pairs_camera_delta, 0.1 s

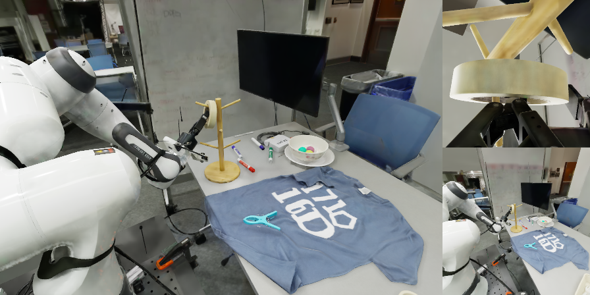R -64 -135 971, 53 -82 23, -29 8 95, 47. Camera 637, -5 -87 -50

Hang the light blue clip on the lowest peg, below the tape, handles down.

position x=-10 y=+14 z=-4 rotation rx=+0.0 ry=-0.1 rz=-0.1 grip=-1
